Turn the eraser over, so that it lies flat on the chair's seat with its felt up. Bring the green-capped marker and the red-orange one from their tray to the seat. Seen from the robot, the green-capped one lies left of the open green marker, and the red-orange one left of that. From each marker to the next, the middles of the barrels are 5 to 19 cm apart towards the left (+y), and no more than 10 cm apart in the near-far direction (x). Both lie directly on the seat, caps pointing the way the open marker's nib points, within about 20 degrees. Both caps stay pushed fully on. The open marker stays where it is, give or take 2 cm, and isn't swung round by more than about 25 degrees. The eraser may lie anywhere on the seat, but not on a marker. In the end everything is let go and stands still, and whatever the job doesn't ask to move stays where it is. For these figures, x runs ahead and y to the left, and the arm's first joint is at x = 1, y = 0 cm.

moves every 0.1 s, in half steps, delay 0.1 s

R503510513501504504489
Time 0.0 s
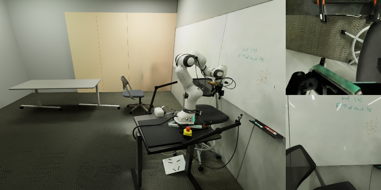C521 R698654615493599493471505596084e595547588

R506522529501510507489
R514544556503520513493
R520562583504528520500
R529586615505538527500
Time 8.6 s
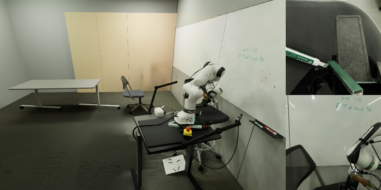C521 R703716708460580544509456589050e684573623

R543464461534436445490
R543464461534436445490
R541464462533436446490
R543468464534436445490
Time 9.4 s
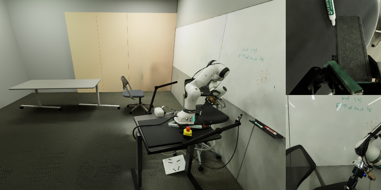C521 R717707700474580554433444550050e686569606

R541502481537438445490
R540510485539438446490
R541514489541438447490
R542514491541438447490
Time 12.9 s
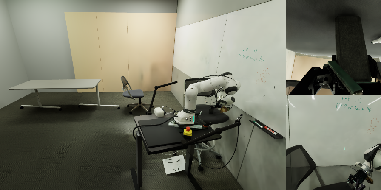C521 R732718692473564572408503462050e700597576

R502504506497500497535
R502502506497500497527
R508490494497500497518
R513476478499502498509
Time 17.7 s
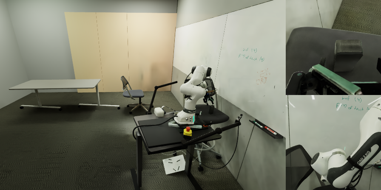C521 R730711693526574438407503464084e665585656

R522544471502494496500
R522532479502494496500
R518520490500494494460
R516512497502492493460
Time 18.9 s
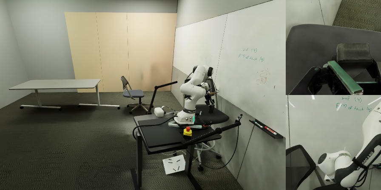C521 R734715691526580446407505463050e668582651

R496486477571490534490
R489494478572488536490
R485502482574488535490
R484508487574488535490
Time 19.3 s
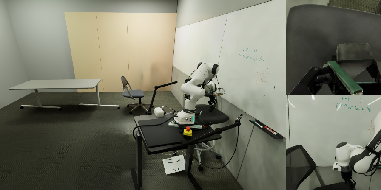C521 R736715689512597478408503462050e675572635

R485514492574488532490
R492520494574488532490
R497528497574488529490
R503540503577490529490
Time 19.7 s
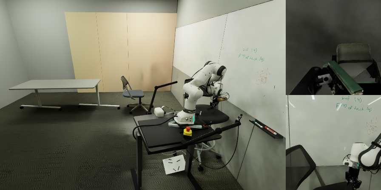C521 R734717687494599514409500458050e685572616

R508550509577492529490
R511558517580494529490
R517558523577496526490
R522556529572496526490
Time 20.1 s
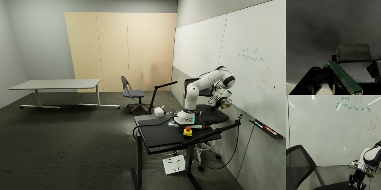C521 R733723684477586546411501455050e697586590

R520552530552498519490
R520550530535498510490
R515542530519498504490
R511536525511496501490
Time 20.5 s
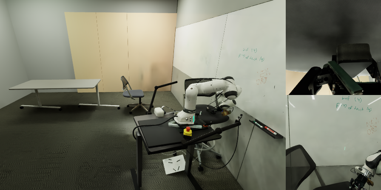C521 R734731685470570565411503455049e702608573

R510526518504496499490
R509524508
R508524504
R507526502
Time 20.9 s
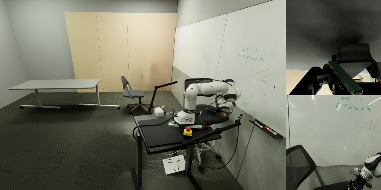C521 R734734688470567568410504456049e703614573

R507526499
R506524498
R505522496
R503520495499494498490
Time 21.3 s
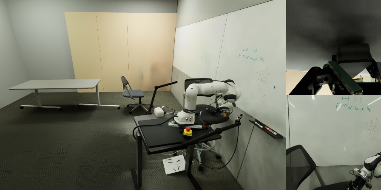C521 R735735689470567568410504456049e703615573

R503520495497494497490
R503520495497494497490
R503518495
R502514496
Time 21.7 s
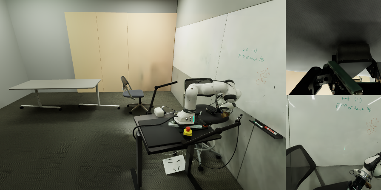C521 R735736688469567568411505455049e703615573

R500510497
R502508496
R502508496
R502508496
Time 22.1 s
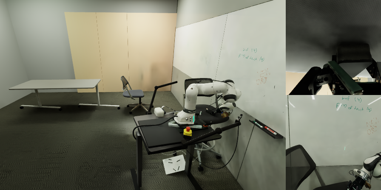C521 R735736688469567567412505454049e704615574

R502508496
R502508496
R502508496
R502508496
R502508496
R502508496
R502508496500502500526
R502506496500502500526
R505490488500502500526
R507470484500502500519
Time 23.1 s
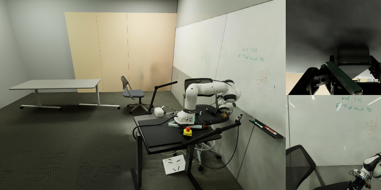C521 R735737688469568567412505453061e704615574

R513434476500502500510
R516404463
R517370446488506495500
R511346433475510489500
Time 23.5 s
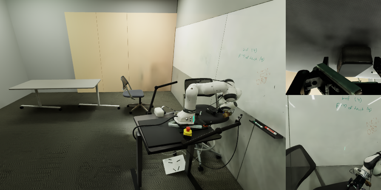C521 R740733685471568567411506454076e703611574

R499336425452516480500
R491334418433522470500
R495342395423526465460
R511348368420530458460
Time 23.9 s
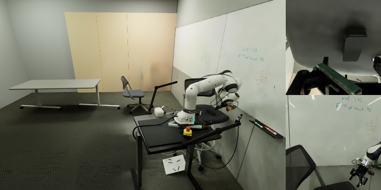C521 R744714679480580556409506459074e696588576

R545360324427530454460
R568366293440530454461
R570390276455528462471
R555426273468526472480
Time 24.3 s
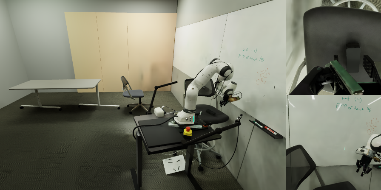C521 R753695661502595531406513468039e679562589

R546458278478524480490
R543474288486520483500
R547478295489518483500
R549478304491516484500
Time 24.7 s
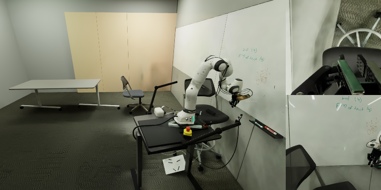C521 R766685629517597519405521477024e667553588

R550476308491516484500
R555472314493516485500
R559474319494516484500
R562478322496516485500
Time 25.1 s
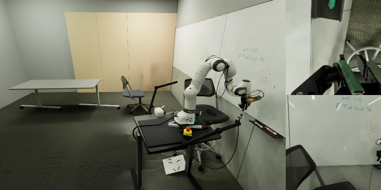C521 R777680599527595512406529484024e665553582

R560490326497514487500
R560504332498512488500
R558524339499510490500
R557540344499510490500
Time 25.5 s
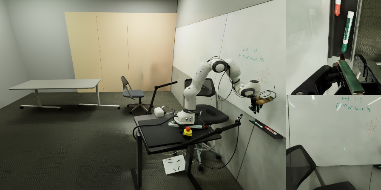C521 R787674571535593506407536489024e665554575

R553550361501508492500
R547554376502506493500
R536550407503504495500
R527544430503504495500
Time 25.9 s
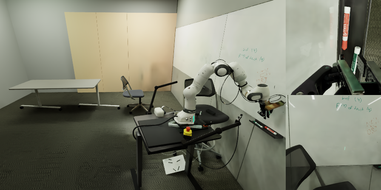C521 R794677550539592503408540493024e670561567

R513536460
R503528482
R496524495
R493522498
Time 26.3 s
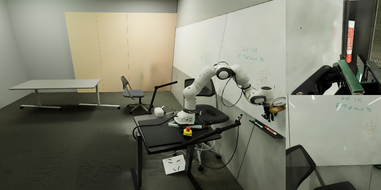C521 R798679543541591503409541494024e673565563

R490520498
R489522499
R489520499
R490516501
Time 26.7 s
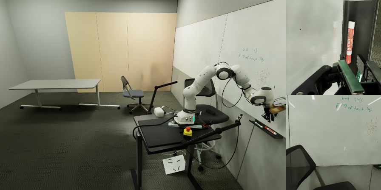C521 R798681543541591503409541493024e673565562

R493508504
R494502505
R494496505
R495496504
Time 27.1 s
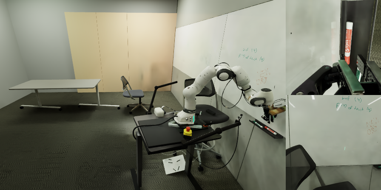C521 R797683542542591504409542494024e673566560

R496496501
R494496500
R494496500
R496496498
R496496498
R496496498
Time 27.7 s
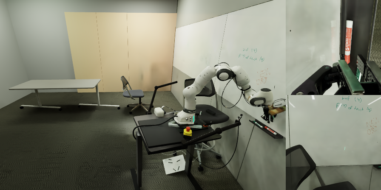C521 R797683543542591504409542495024e673566560

R496498498
hold
hold
hold
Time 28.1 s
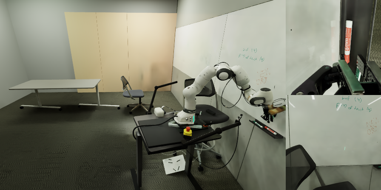C521 R797682543542591504409542495024e673566561

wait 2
R505520496
R507540496499502498500
R517574496
R527602498499504496500
R537602503
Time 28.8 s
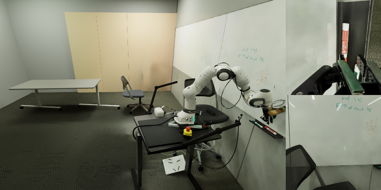C521 R796686542541591502409541495024e674567560

R544588505
R549566503
R550550500
R546540498
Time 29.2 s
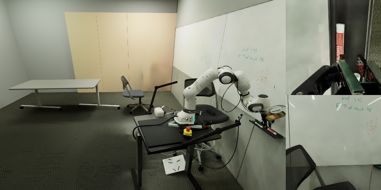C521 R797698542542591502409542496024e680574559

R541538499
R538534499
R536534499
R534532500
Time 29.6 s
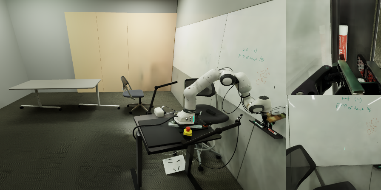C521 R800701542542591502409542497024e682577558

R531530500
R530528501
R527526501
R527524501
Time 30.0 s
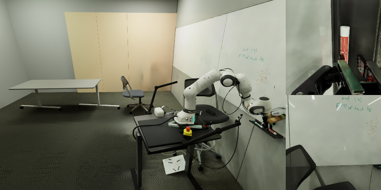C521 R801703542542591502409542497024e683579558

R525524502
R524522501
R523520502
R521518500
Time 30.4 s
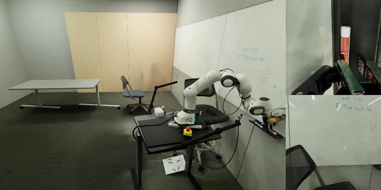C521 R802704542542591502409542497024e684580558

R521518500
R521518500
R520516502
R513514502
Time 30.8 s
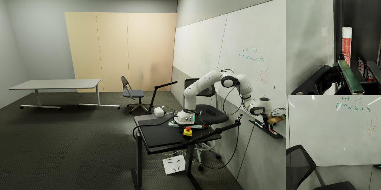C521 R803704542543590502410543496024e685581558

R507514502
R500500500
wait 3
R498502501
R500502503503498500500
R497504503
R494506502503498503500
R490506503
R486508502502498506500
R483508501502498509500
R479508502502498512500
R477508501502498512500
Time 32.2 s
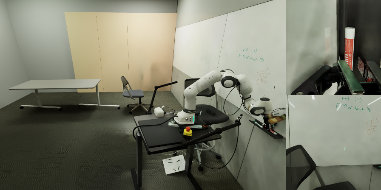C521 R804704542543590502410543496024e685581558

R476508502502498512500
R479508502501498510500
R480506504502498509500
R480506504501498507500
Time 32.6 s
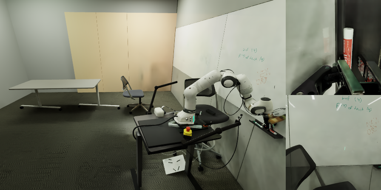C521 R803704542541591502409541496024e685581558

R480506504501498507500
R480506504501498507500
R480506504501498507500
R480506504501498507500
R480506504502500506500
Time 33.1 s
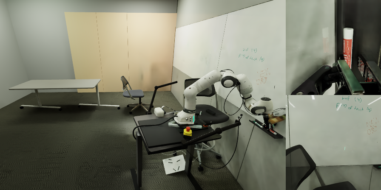C521 R803704542540592502409540496024e685581558

R483506504
R483506504
R485506504
R485506504
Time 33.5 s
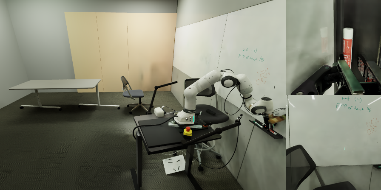C521 R803704542539592502408539496024e685581558

R485506504
R485506504
R485506504
R485506504
R485506504
R485506504
R485506504
R487502506501500504494
R490498506501498504494
R487498506501498504495
R485502504
R485502504
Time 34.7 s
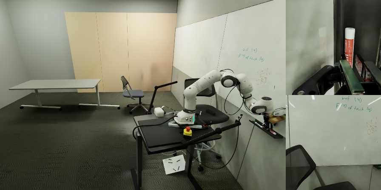C521 R803704542538592502408538495018e685581559

R483502504
R480502504501500504500
R477504504
R477506504
R480508504
R480510504
